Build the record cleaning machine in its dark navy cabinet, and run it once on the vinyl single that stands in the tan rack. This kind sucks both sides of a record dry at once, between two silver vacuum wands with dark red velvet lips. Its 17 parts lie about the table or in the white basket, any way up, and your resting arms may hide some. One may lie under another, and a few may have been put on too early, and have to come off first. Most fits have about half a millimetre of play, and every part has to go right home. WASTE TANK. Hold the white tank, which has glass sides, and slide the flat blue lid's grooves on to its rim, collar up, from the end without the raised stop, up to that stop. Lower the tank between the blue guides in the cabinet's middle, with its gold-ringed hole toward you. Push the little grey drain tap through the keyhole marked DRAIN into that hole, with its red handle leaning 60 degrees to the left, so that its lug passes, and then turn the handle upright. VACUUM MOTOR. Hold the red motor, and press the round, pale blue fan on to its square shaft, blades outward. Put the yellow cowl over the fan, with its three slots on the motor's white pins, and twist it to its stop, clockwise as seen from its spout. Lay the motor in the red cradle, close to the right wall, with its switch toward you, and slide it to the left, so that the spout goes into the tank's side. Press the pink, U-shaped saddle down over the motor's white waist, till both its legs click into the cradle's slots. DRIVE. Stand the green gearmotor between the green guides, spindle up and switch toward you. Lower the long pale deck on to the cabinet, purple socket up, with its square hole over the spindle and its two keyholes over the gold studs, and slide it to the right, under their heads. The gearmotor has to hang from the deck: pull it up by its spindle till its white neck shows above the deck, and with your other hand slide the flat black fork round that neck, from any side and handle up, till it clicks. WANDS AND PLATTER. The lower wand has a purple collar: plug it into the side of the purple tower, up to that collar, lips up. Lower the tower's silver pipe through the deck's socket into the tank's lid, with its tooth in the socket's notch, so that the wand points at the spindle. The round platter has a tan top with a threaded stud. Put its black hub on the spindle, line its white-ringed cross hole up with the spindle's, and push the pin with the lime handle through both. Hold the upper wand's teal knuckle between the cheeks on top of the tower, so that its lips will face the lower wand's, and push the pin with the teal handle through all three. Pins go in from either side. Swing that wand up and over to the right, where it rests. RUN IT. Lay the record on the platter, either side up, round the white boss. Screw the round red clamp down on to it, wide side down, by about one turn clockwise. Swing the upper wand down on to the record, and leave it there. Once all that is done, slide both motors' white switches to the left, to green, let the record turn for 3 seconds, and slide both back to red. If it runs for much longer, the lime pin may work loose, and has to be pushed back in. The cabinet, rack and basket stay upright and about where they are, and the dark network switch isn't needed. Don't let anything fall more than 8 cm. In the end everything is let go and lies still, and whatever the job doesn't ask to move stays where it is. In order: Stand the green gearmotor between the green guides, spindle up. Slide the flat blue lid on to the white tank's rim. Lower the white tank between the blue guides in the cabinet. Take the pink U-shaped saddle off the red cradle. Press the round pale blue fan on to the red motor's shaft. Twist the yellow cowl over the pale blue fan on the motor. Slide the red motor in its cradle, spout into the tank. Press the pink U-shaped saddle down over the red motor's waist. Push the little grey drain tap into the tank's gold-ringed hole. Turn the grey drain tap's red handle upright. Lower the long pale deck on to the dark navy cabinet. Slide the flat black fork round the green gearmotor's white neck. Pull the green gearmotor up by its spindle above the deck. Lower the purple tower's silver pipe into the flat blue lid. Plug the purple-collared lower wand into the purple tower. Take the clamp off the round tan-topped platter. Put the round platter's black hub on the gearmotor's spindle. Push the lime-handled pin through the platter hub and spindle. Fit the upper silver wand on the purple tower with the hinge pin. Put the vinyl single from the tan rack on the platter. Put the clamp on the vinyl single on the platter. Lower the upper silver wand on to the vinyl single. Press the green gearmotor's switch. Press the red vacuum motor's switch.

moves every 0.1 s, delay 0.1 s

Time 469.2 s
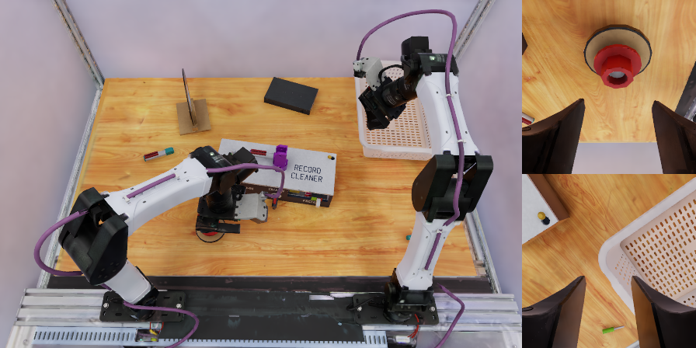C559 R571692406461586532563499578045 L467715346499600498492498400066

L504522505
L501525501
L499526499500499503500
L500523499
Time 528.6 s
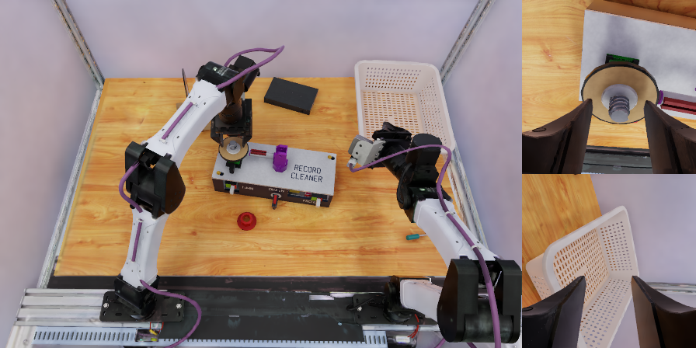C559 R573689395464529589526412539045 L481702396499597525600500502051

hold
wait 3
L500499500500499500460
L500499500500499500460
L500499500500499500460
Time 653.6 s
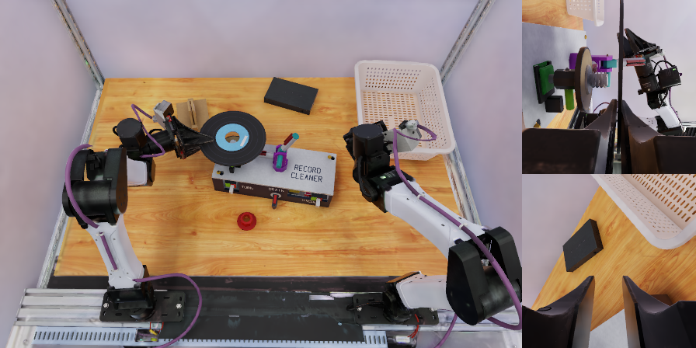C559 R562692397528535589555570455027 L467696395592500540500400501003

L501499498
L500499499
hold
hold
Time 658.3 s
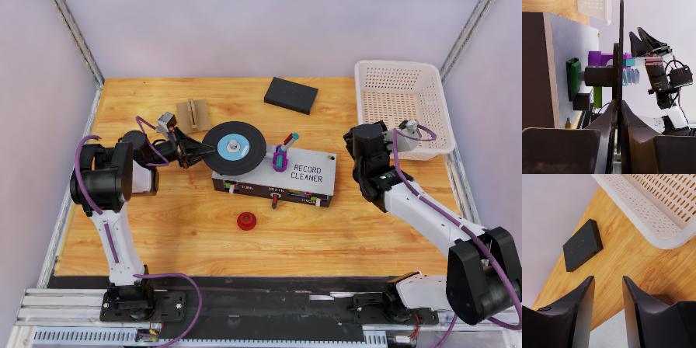C559 R562692397528535589555570455027 L468706394592500540499400502003

L500499499501500500514
L500498497
L500497497
L500497497
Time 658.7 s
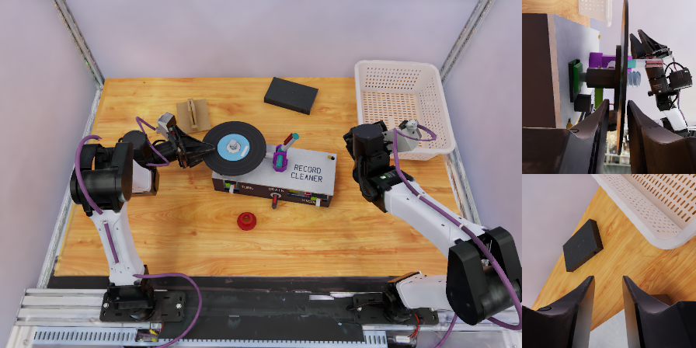C559 R562692397528535589555570455027 L467706395591501541499400503018

L500497497
L500497497
L500498497
L500498498
L500498498
L500499498
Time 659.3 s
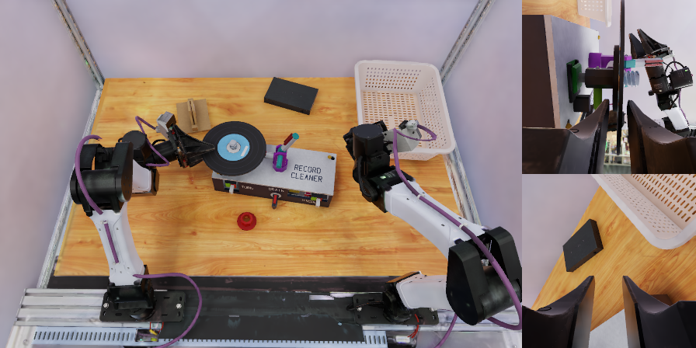C559 R562692397528535589555570455027 L467706395591500541499400501018

L500500498
hold
hold
hold
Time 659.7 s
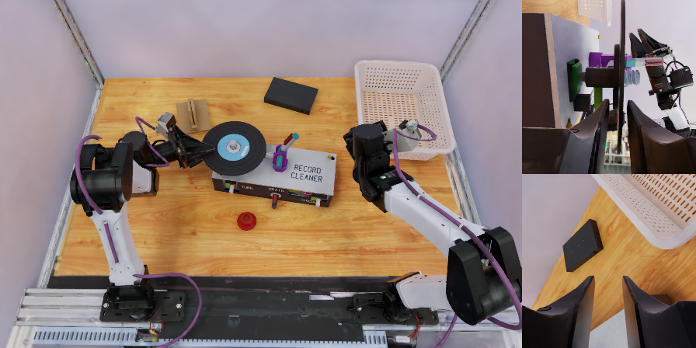C559 R562692397528535589555570455027 L467706394591500541499400501018

L496498496500501500500
L492498493501502500500
L483498488
L474497485502502501500
L469497482502501501520
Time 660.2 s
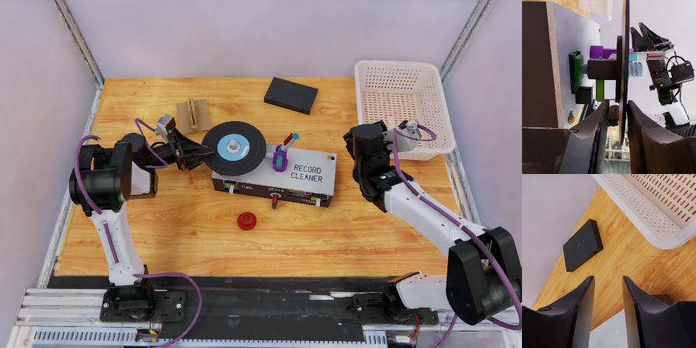C559 R562692397528535589555570455027 L466707392592500539499400502018

L469497480503500502520
L477497473504499504532
L482499467504498505519
L486500463503498505523
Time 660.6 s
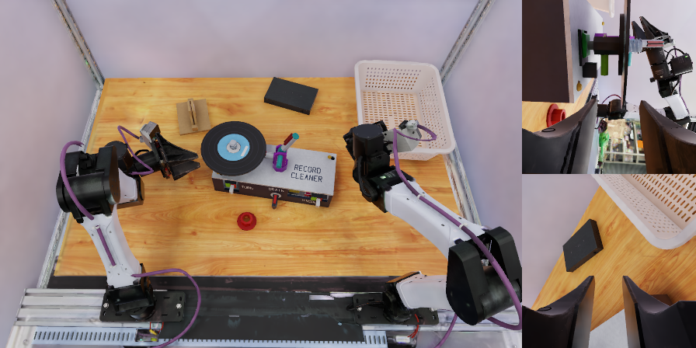C559 R562692397528535589555570455027 L457707387591501541500400501042

L487503463502497505512
L489507466499496505508
L491509467498496506500
L496510473498495509500
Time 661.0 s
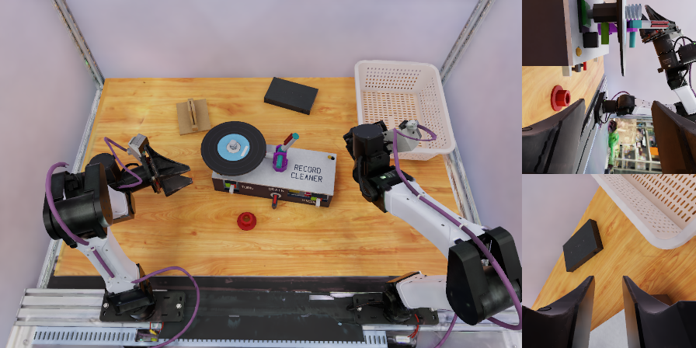C559 R562692397528535589555570455027 L453706375589504545506400497065

L500513476498494512500
L505518479497494517500
L508522481497492521500
L509524480498493529500
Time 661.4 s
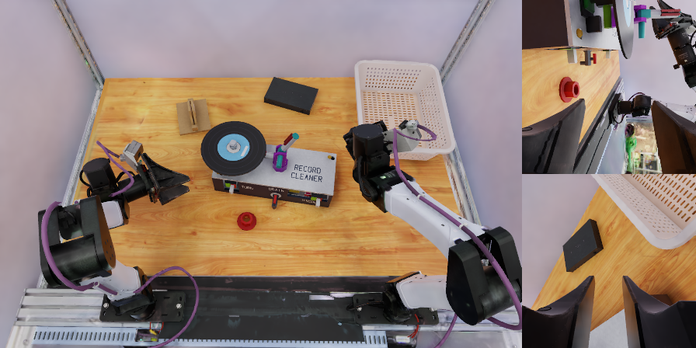C559 R562692397528535589555570455027 L453704368586511549517402491065

L511525478499494535500
L508525476501495543500
L505524477502496548500
L502517482506498554500
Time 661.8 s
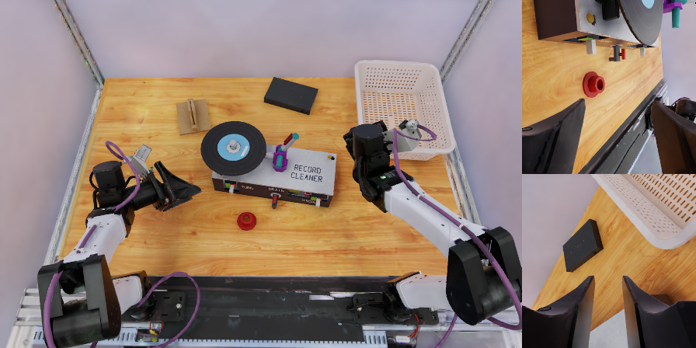C559 R562692397528535589555570455027 L458707361576534555550415483065

L500509488511499557500
L509508496515500553500
L516511501518500549500
L528525505516500540500
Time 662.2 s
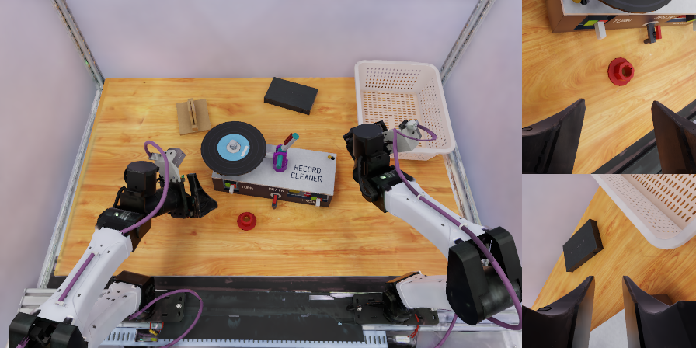C559 R562692397528535589555570455027 L467707355560557557580451465065

L538532510516500534500
L539535512515500527500
L539532513515500522500
L529519513512499514500
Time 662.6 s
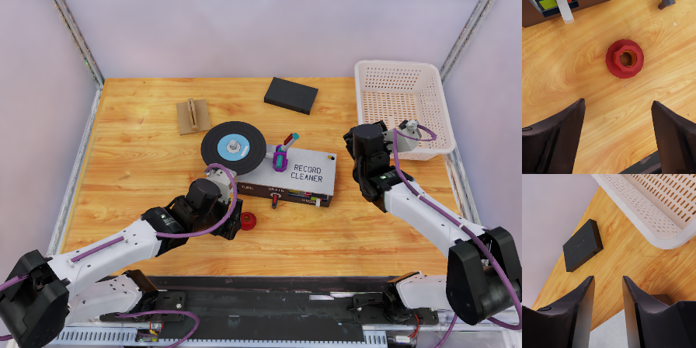C559 R562692397528535589555570455027 L481722349545572553585484450065

L523508512510499508500
L515495514508497503500
L512488515507497500500
L509487514506496499500
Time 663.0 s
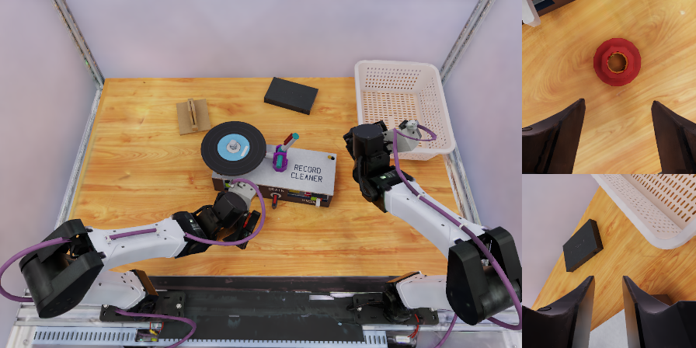C559 R562692397528535589555570455027 L485729348538575555584497446065

L507489513505496499500
L506491511504497499500
L506491510504497499500
L505492508503498499500
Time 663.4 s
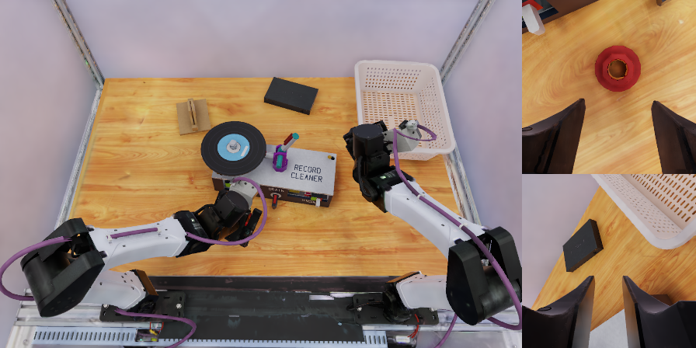C559 R562692397528535589555570455027 L486728350537573557585498447065

L503494506503498499500
L501498503
hold
hold
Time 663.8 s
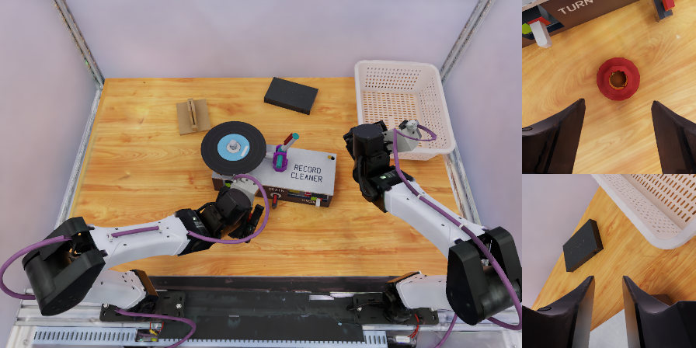C559 R562692397528535589555570455027 L487726352537571560586499449065

hold
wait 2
L504504504500504499500
L509507508501508498500
L509507508501508498500
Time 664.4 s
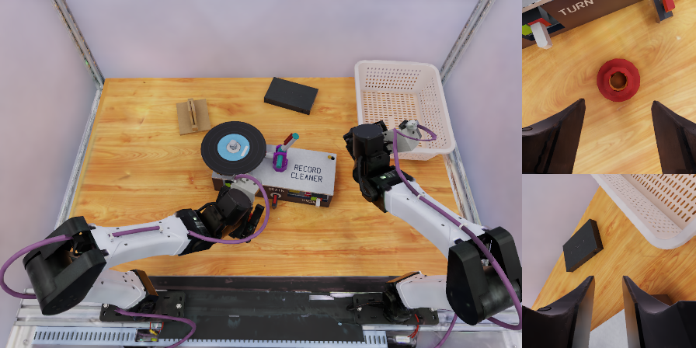C559 R562692397528535589555570455027 L488726352537570560586499448065

L507510508501507498500
L505510506500505499500
L503512506500504500500
L501514504499503501500
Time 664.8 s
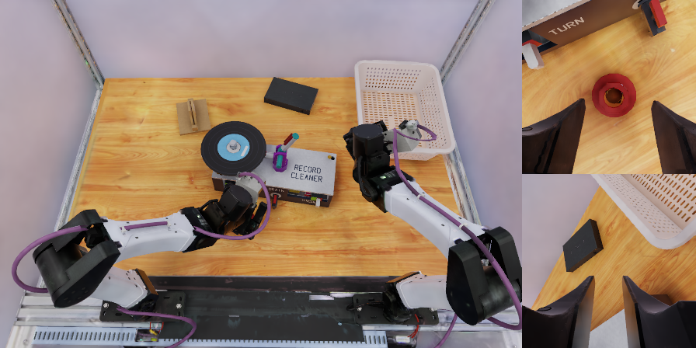C559 R562692397528535589555570455027 L491728355541569560584498445065

L500510503499503500500
L499509502499502500500
L498509501498502501500
L498512501498502502500
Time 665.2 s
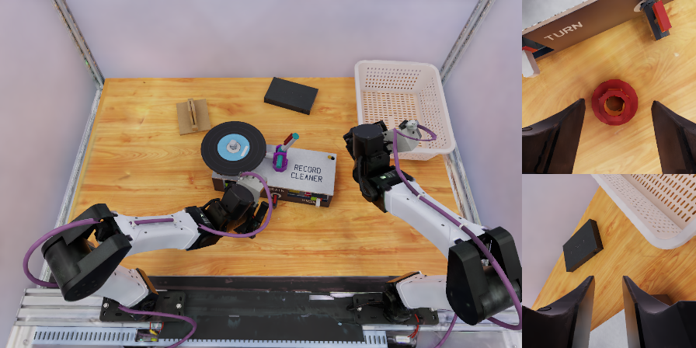C559 R562692397528535589555570455027 L492730357541569560583498445065

L497513500497502502500
L497509500498502502500
L498504500
L499502500
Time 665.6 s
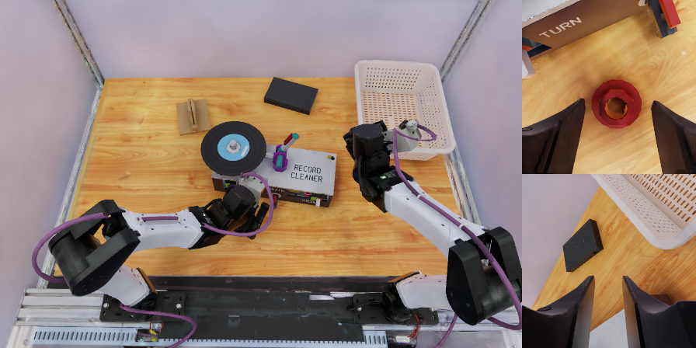C559 R562692397528535589555570455027 L491733357539571559584499445065

L499502500
L499502500
L499502500
hold
